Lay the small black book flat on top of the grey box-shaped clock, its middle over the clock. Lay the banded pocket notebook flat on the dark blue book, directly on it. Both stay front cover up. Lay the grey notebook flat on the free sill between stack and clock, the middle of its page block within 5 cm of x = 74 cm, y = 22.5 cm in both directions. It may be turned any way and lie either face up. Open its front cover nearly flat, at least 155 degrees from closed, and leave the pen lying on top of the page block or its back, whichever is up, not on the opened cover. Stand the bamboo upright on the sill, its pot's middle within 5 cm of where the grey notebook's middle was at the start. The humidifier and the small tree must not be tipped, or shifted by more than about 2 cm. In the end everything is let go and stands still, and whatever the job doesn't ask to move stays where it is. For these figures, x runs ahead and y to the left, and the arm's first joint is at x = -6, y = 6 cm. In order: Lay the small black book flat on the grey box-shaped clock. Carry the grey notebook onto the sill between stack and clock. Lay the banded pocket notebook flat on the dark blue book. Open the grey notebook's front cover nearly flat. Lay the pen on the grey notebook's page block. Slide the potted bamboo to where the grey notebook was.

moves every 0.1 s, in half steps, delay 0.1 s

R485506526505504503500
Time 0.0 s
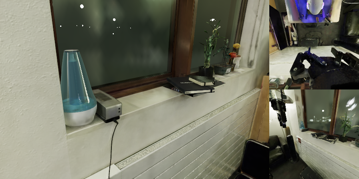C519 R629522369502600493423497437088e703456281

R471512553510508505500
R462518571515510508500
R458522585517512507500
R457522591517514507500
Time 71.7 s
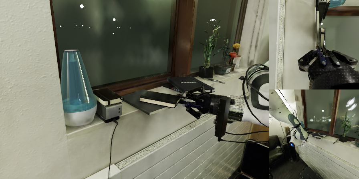C519 R544566417411501546499400500019e660470349

R499498503499500503482
R499500503
R498500501
R498500501
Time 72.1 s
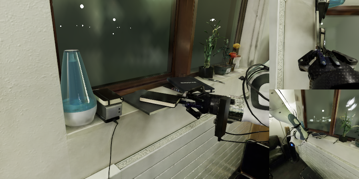C519 R544565417411501546500400501019e660470349

R499500503
hold
hold
hold
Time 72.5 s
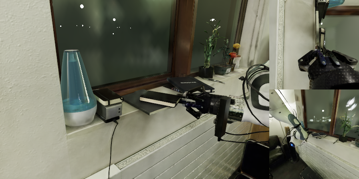C519 R544565417411500546500400501019e660469349

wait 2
R499466496
R500432494
R506400492
R512380490
R539380504
R565386519500500494490
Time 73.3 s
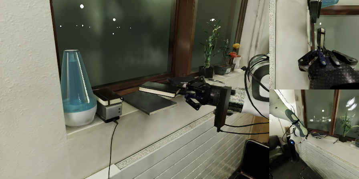C519 R544552419411497546503400500019e663464342

R584410532500500494490
R587434537499500492490
R585452536499498492490
R582470539499498492490
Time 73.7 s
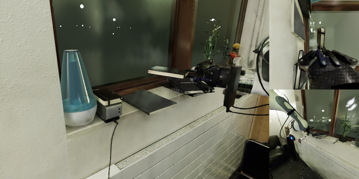C519 R553540426412497548503400500019e667459334

R578480540500498494490
R577488545500500494490
R578492547
R576492547501500496490
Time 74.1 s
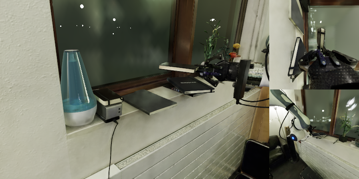C519 R567538435413499549501400501019e670458332

R574490548
R551490530
R548490533501498497490
R550492539
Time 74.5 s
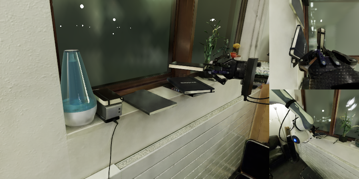C519 R576538442414500550501400501019e673458333

R559492548501500497490
R561506560
R557522566
R538528553
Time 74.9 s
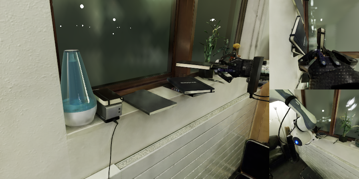C519 R586538449414500552501400500019e675458335

R520548550
R508558546
R500556540
R495554537
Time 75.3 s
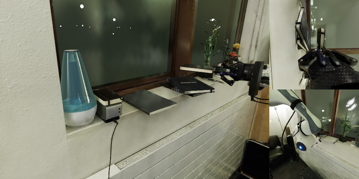C519 R591544455415500552501400502019e676461342

R493548532505498496490
R491536526507498496490
R490530520507496496490
R488524516507496496490
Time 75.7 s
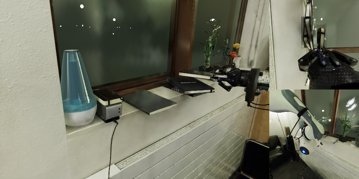C519 R591552458415500552502400503019e676465349

R490522514507496496490
R490516509507496496490
R488516508507496496490e488512514
R488516508505496496490e488512514
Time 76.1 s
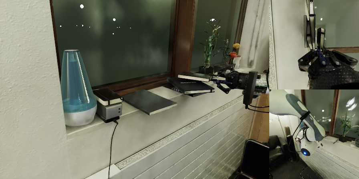C519 R590554459415500552502400503019e676467351

R488518508505496496490
R486518509505498496490
R488514510505498496490
R490510509507498496490
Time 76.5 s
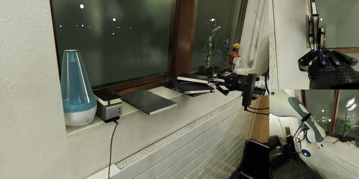C519 R589557459414500551502400503019e675468352

R492504509507498496490
R494502508507498496490
R494502506505498496490
R494502506505498496490
